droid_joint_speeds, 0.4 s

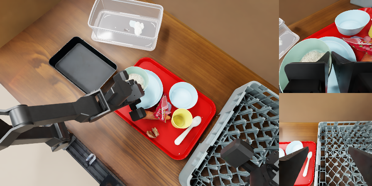R joints 1 69 73 -44 -1 0, 352 -240 294, 76 3 -64, 3 -100 -1, 86. L joints -22 77 27 13 -7 11, 335 137 87, 77 -18 -61, -39 -89 -23, 3. Camera 154 0 762, 24 19 -95, 65 -76 1

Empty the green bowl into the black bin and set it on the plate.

[0.00, 0.00, 0.00, 0.00, 0.00, 0.00, 0.00, 0.54, -0.44, 0.03, -0.38, 0.12, -0.33, 1.00]
